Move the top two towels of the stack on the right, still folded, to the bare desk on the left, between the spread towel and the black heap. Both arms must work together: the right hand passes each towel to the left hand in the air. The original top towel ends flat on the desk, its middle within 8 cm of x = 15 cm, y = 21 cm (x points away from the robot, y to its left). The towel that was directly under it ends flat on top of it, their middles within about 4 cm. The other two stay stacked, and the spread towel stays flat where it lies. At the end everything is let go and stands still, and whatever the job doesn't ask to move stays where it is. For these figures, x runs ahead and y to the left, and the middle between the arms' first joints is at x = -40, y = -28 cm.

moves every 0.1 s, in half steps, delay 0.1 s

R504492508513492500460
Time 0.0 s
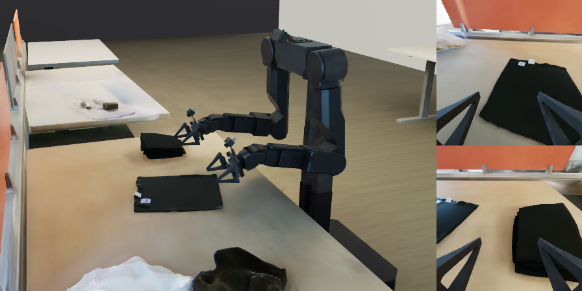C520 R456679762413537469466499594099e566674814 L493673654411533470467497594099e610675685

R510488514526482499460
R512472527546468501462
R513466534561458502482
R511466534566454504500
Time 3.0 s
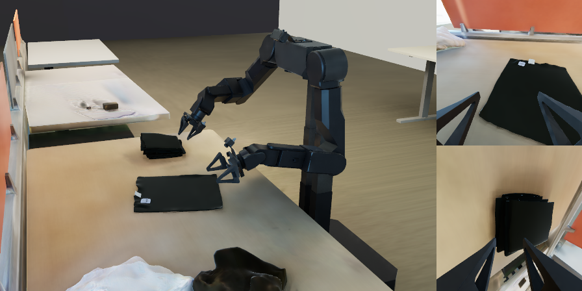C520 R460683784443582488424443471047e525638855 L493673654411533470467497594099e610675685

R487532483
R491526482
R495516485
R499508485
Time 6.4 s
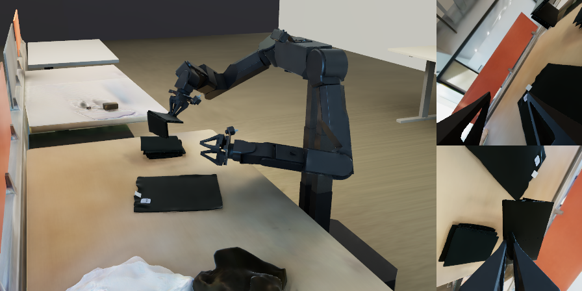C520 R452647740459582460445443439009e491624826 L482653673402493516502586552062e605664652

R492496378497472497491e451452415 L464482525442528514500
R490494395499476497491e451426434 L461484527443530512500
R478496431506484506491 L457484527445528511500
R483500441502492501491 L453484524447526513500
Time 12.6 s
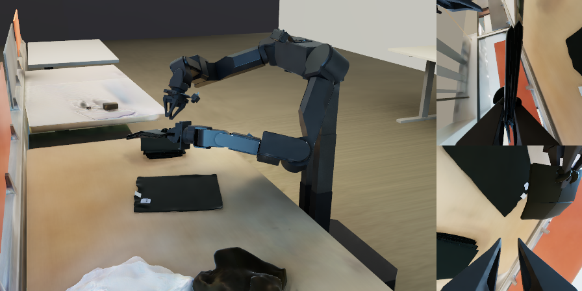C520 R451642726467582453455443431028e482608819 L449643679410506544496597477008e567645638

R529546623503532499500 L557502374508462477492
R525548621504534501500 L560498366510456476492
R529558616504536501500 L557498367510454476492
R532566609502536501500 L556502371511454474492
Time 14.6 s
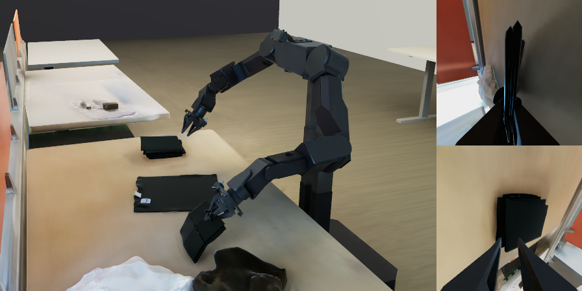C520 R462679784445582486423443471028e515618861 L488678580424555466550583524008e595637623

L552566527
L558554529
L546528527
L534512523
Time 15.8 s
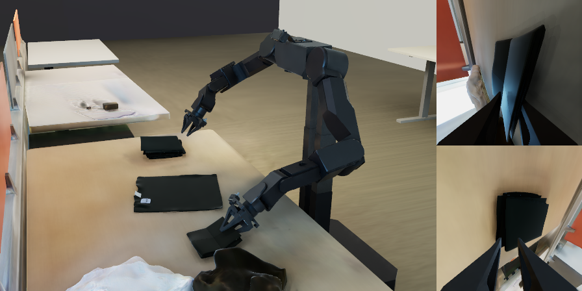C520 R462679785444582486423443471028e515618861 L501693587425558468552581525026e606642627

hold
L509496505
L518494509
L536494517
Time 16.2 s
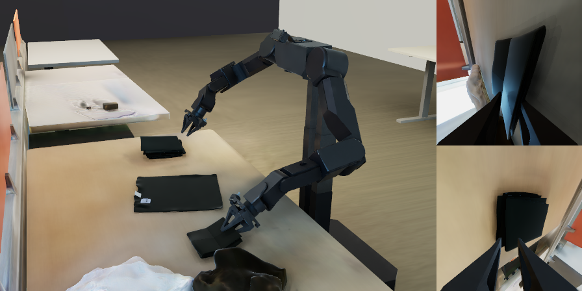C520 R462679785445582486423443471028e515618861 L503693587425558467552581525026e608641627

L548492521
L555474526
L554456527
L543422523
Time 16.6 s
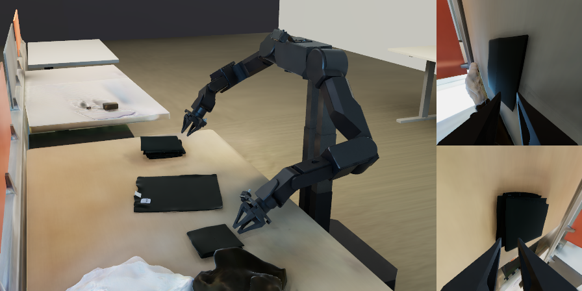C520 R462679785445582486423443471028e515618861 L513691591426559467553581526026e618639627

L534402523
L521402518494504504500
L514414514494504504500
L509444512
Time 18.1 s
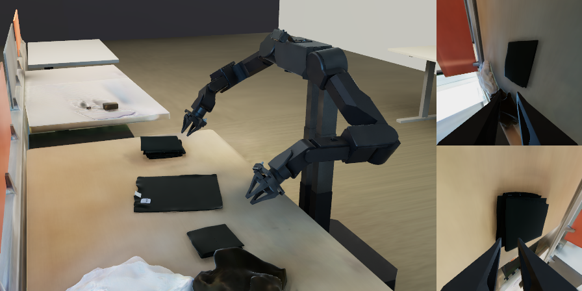C520 R462680785445582486423443471028e515619861 L521669595425557467552582524026e631628624

R480534502
R476548496501500503500
R479550488
R485546488
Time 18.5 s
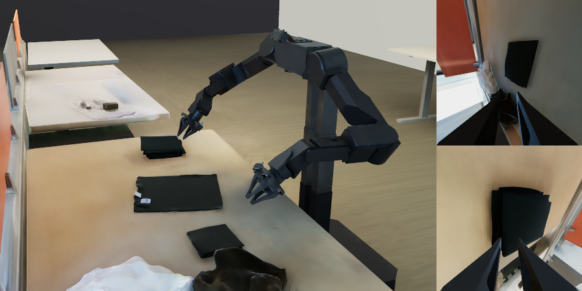C520 R457685786443581487424442471028e515621859 L521669595425557467552582524026e631628624

R486534493
R488526492
R494516492
R499508491
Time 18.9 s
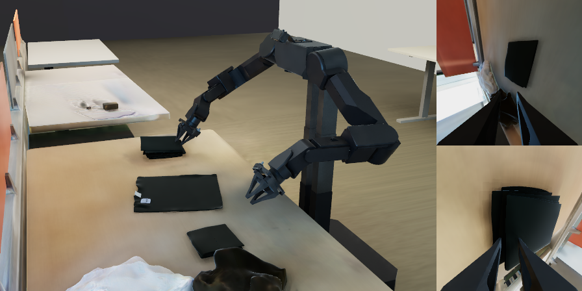C520 R455691786443582487423443471028e514624857 L521669595425557467552582524026e631628624

R501504492500498500471
R501504492500498500471
R501504492500498500484
R499500491498500499491
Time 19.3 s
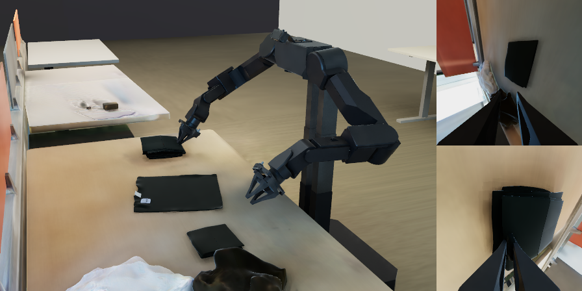C520 R454691786444582488423443471010e513624856 L521669595425557467552582524026e631628624

R499498491498500499491
R498498495500500500491
hold
hold
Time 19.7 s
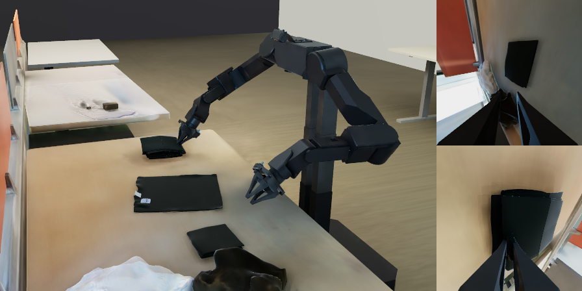C520 R454691784444582487424442471009e513625856 L521669595425557467552582524026e631628624

hold
hold
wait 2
R500488500
R500476500
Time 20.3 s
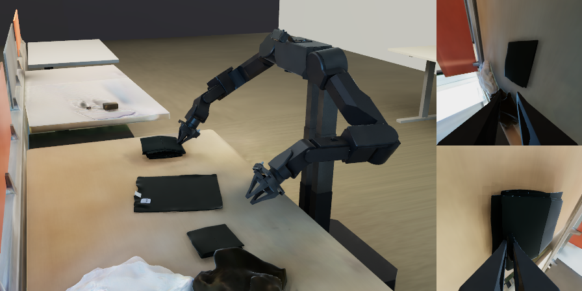C520 R454691784444582487423443471009e513624856 L521669595425557467552582524026e631628624

R496450499 L494494511500500500537
R494428498 L490490522499502502537
R486396497497498508491 L475478546502510507524
R482380502500500506491 L467474565501514509506
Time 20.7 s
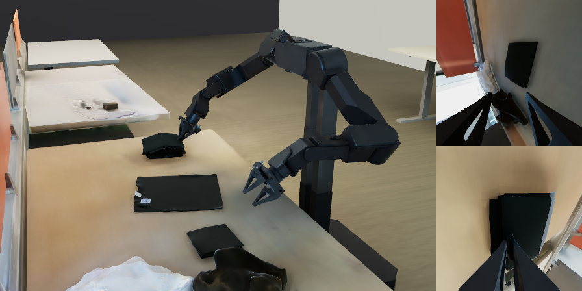C520 R455684782447584487421445471009e511622856 L521668597425557467552582523060e631628624

R480364485499490508491 L451466591499522515500
R477356464497482508491 L441464613500528519500
R478368437495474507491 L428452627497538527500
R475386415495470507491 L422448632498542531500
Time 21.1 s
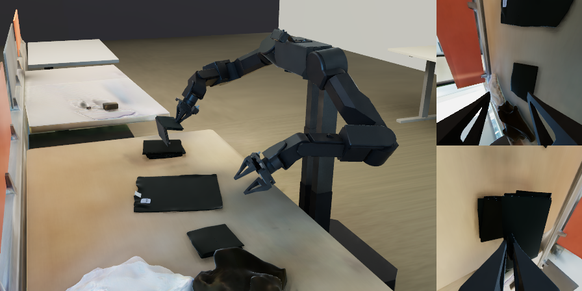C520 R453661778448584482424445464009e506614855 L513663614416550479548587515063e629631625

R485424380495466502491 L421454634498544531500
R485452361495462502491 L421458634497546533500
R491480363496462499491 L420464633498548531500
R489486367496464499491e442516393 L419468628498546531500
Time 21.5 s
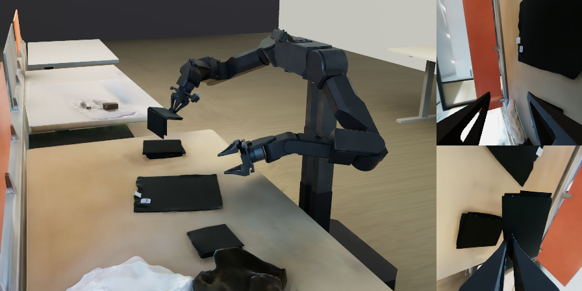C520 R451646754453582467437443448009e494612841 L499655640405530507530595499063e621637627

R491496368499464497491e448512389 L416472623498542529500
R493502362497466497491 L415484616500540525500
R492502377496472499492 L415490608498534523500
R498508391497476497492 L417494598500528519500
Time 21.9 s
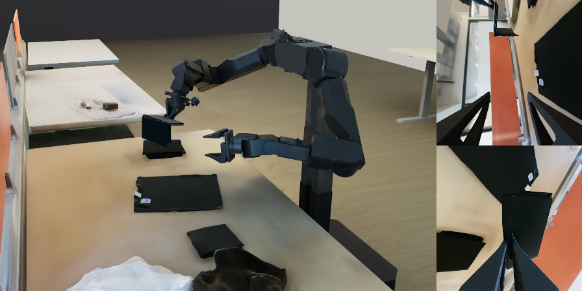C520 R450646727465581454453442434009e484613820 L485648666408510537507599491063e605646630

R497512416501484498492e476470430 L430500579500520513500
R495508430503490499492e479466440 L438502563499514508500
R494506456502494501492 L454500541499508504500
R492506468 L463500527497504503500
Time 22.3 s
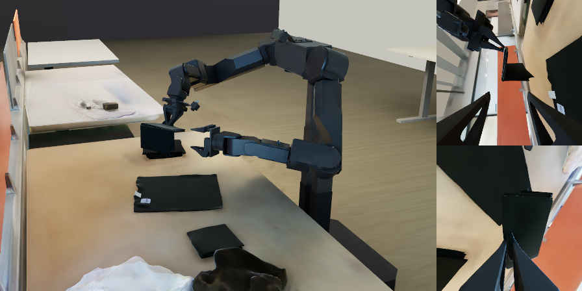C520 R450647710472582450460442429009e479610806 L474647682413502550497600491063e590651636

R496506488 L479498512
R495502496 L485500501
R496498501 L490498499
R496498501 L488498498
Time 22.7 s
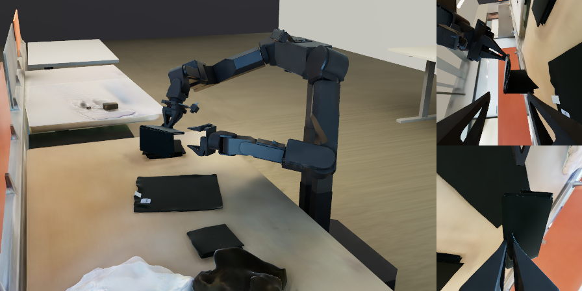C520 R450648707473582450460443428009e479609802 L471648685414501551496599490063e586652637

R496498501 L490498499
R496498501 L490498499
R497498501 L492498499
L494500500
L497500501
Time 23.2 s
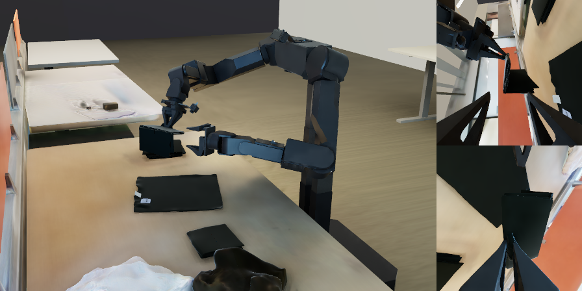C520 R450648707472582450460442428009e479609802 L470647684414502551496599489063e586652637

hold
hold
hold
L492496510500500500488
L485492518497500501488
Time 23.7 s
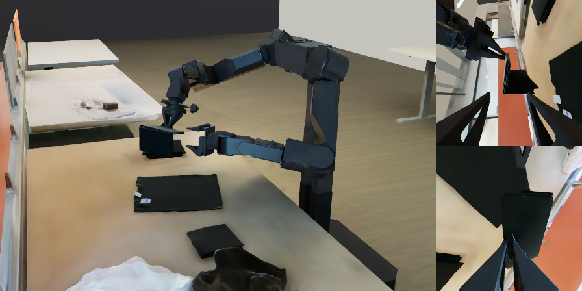C520 R450648707472582450460442429009e479609802 L470647685414502551495599489061e584652637

L466486537492502504493
L450486546488502504500
L436490543492502504500
L432496536495500502500
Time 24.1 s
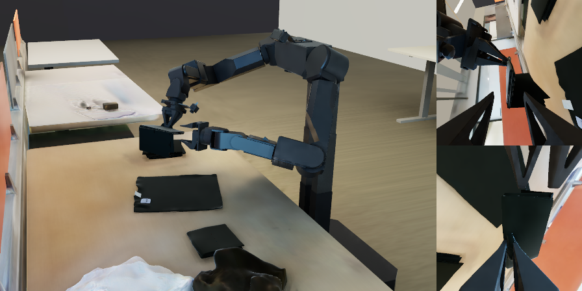C520 R450648707472582450460442429009e479609802 L463645692414502552492598483050e576652640

L437504499
L443500474
L460498456
L473500457
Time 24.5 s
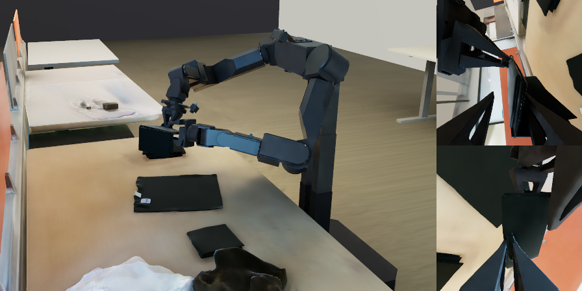C520 R450648707472582450460442429009e479609802 L451644693415503552491598480050e566650643

L490502475
L496500482
L500498487502498501460
L501498490502498501460
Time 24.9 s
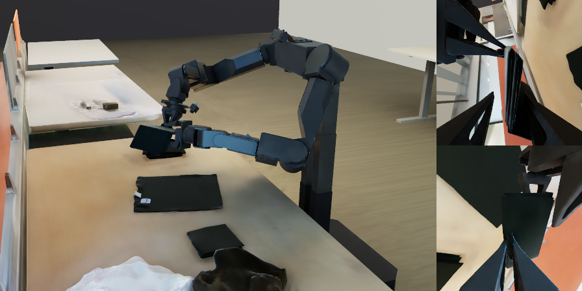C520 R450648707472582450460442429009e479609802 L449644690414504551492598480044e564648642

L500498489502498501462
L501498490502500501482
L501500492503498499492
L499500491501498498492
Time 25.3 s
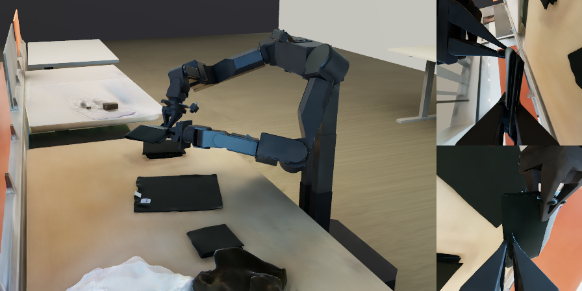C520 R450648706472581449460442429009e479609802 L449644690415503552492598480008e564648642

L499498496500500500492
L499498496
L499498496
L499500496
L499498496
L499500496
L499500496
L499500496
L499500496
L499500496
hold
L499500496
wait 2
R500500500500498500522
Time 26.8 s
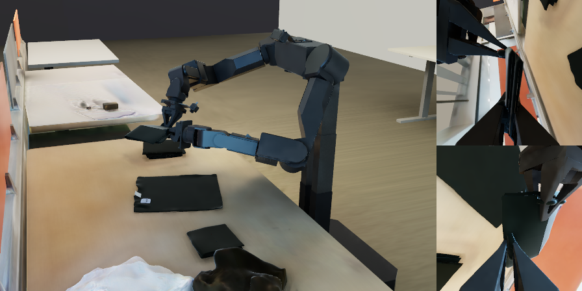C520 R450648706472581449460442429009e479609802 L449644690415503552492598481008e564648642

R500500500500498500522
R499500502500500500518
L500498511
L502498513
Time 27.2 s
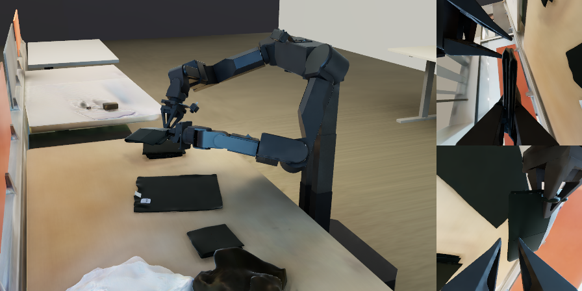C520 R450648706473581449461442429028e479609802 L449644688414504551493598480007e564648642

L502498513
L502498513
R504490508 L502498513
R507480515 L501498509
R512464544 L506500494501498498493
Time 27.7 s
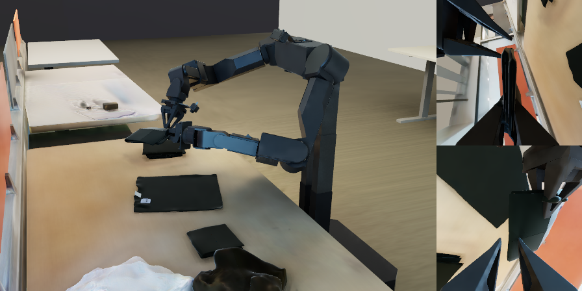C520 R451648707473582450460443428029e479609803 L449644688414504551493598480007e565648642

R512454570 L512498479501494498493
R505464599e515470603 L524494455504490495493
R507480613e524468614 L536496428503484491493
R505496614 L550504395503472484493
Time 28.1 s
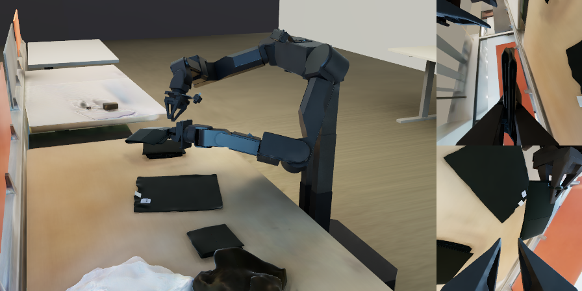C520 R453642721473582449460442429029e481606815 L450642683412505547496598482007e567647639

R506504598 L560514383506466477493
R507508564 L564514372507458473493
R509514548 L562508367508452471493
R505504521 L558508370508450471493
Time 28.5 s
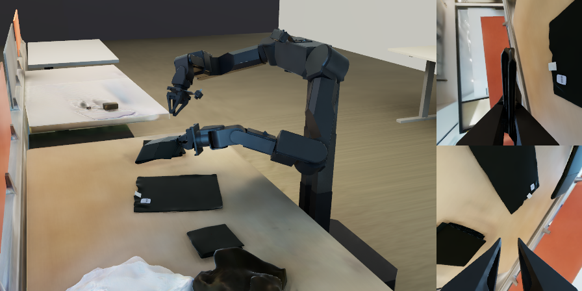C520 R453642738472582450461443428029e485603831 L459644657404521520519598489007e579645632

R503502510e504488512 L557512374506450470493
R503500503e502488507 L556520371508452471493
R504502508 L554524364509450469493
R499492504 L555536350509450469493
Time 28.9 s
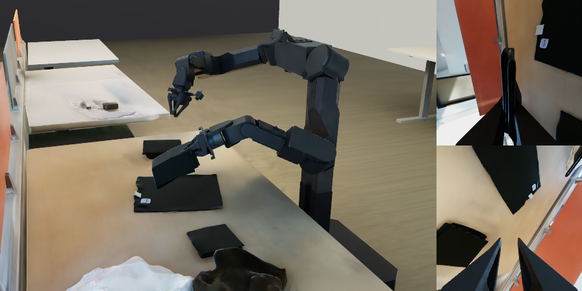C520 R454644739473582449460443428029e486602834 L469646631410541488541591506007e585643629

R499494504 L551544342508454471493
R499494504 L549548337505466480493
R497496503 L550554339504478489493
L553580360502486488493
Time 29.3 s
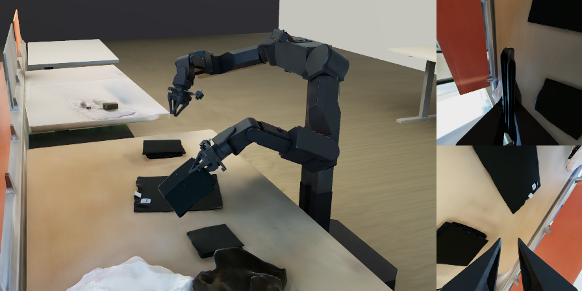C520 R454643740473582449461442428029e487602834 L477653604422555470550584522007e587640626

L547596383500490489493
L539604437501496492493
Re497488501 L539608473503496491493
Re497488501 L543608498501498490493
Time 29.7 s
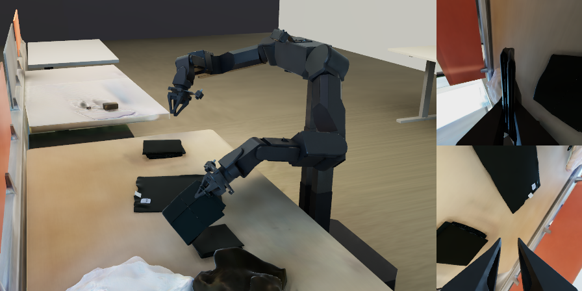C520 R454643740472581449461442429029e487602834 L482664585423554466549584524007e592635622

L546608508501498490493
R502504501 L548602519503500492493
R502504501 L550600526503500492493
R502504501 L561588532503500492493
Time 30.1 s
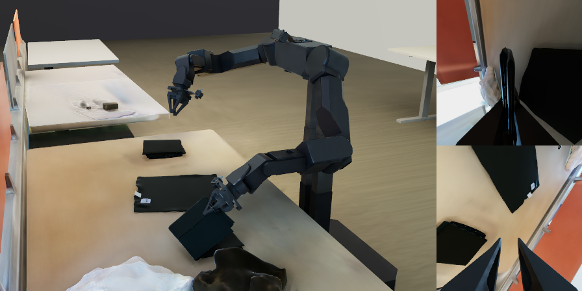C520 R454642740472581449461442429029e486600834 L488678585424555465549584523007e597639625

R502504501 L570578535503500492493
L563554533503502492493
L550532528504502495493
L531516515
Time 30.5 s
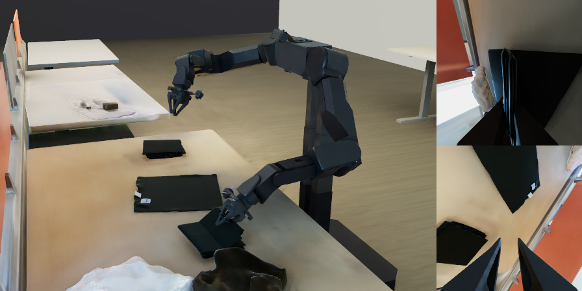C520 R454643740472582449461442428029e486600834 L497688590425557466551582524006e604643627

L523514506
L516514503499500496522
L516514503499500496522
L514512503501502498518
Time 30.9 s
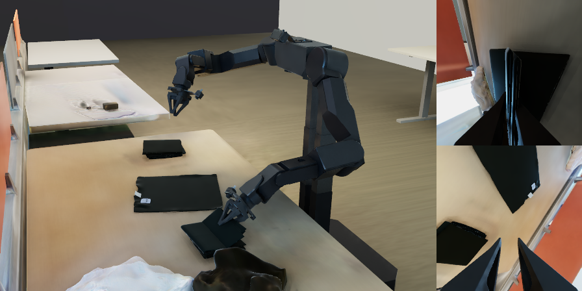C520 R454643740472582449461442429029e486600834 L499689591425557466552582525017e607643628

L506504500
hold
hold
hold
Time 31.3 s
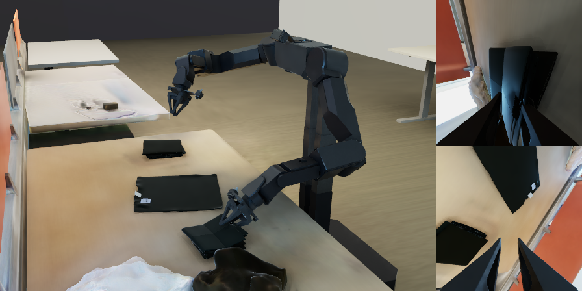C520 R454643740472582449461442429029e486600834 L501690591426558466553581525027e608643628

L509496503
L518496509
L536496517
L546496525
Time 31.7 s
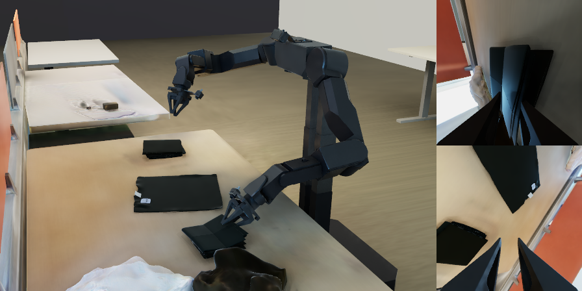C520 R454643740472582449461442429029e486600834 L503690592426558466552582525027e611642628

L555478530
L555458532
L545424529
L536406525
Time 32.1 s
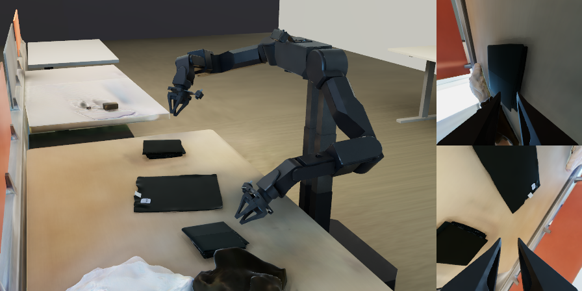C520 R454643740472582449461442429029e486600834 L515685596427559466553581526027e622639628

L521406518
L514418515
L508448513
L507466511
